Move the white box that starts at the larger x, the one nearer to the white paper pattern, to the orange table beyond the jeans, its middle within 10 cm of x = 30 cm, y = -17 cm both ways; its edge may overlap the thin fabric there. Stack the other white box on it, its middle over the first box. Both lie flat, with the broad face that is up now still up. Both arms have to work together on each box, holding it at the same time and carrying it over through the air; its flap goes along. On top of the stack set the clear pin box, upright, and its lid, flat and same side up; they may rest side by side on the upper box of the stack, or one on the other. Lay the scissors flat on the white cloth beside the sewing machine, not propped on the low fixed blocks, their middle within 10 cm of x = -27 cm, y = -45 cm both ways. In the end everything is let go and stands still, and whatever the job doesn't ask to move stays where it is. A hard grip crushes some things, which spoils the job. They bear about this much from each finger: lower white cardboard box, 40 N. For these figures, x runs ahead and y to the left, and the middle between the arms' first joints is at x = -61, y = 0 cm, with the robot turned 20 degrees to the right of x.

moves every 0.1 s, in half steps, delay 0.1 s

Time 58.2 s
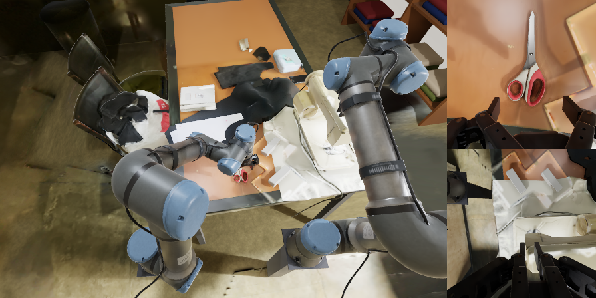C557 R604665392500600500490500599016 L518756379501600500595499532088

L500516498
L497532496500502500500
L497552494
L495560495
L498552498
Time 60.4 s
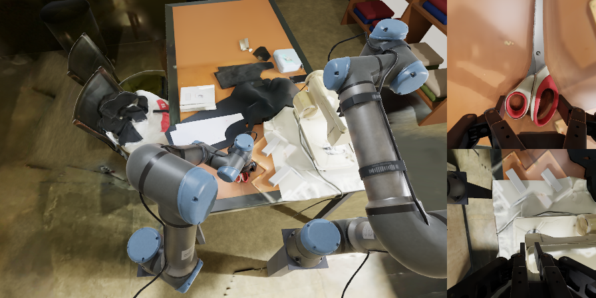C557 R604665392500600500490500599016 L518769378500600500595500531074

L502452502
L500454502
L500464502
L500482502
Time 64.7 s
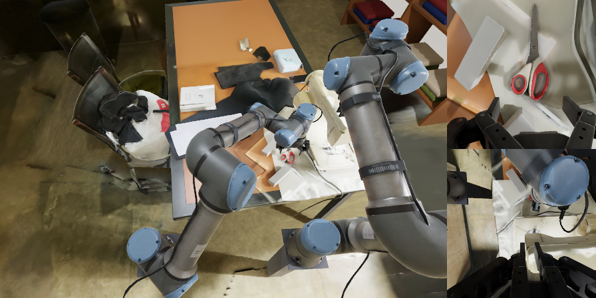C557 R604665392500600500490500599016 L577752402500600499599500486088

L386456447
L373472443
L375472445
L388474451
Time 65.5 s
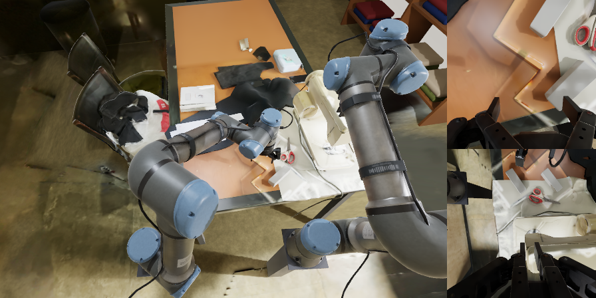C557 R604665392500600500490500599016 L539741385500600499599500486088

L487496496
hold
hold
hold
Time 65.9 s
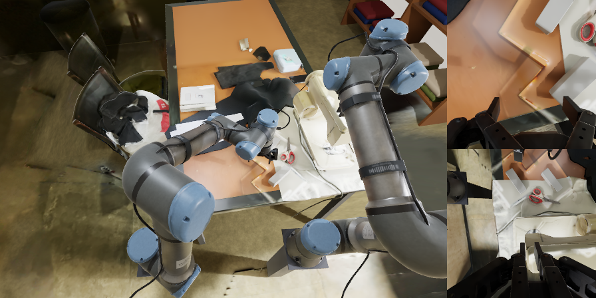C557 R604665392500600500490500599016 L537740384500600499599500486088

hold
hold
hold
hold
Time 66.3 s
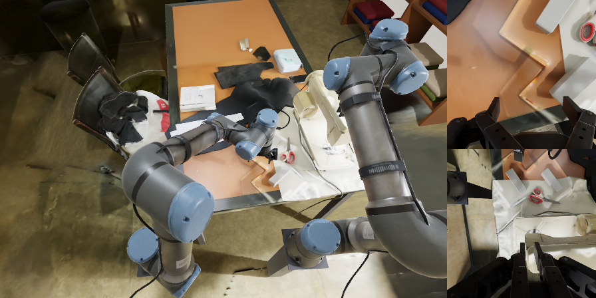C557 R604665392500600500490500599016 L537740384500600499599500486088

hold
hold
hold
hold
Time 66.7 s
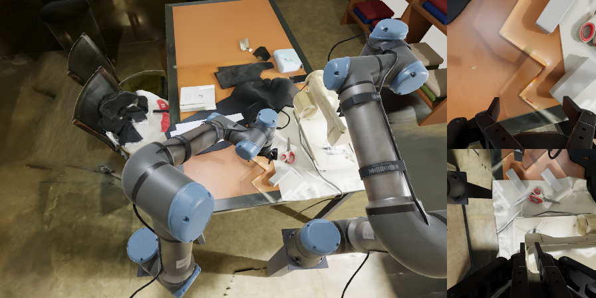C557 R604665392500600500490500599016 L537740384500600500599500486088

hold
hold
hold
hold
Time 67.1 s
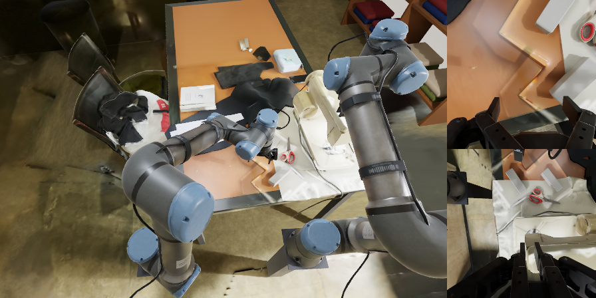C557 R604665392500600500490500599016 L537740384500600499599500486088

done
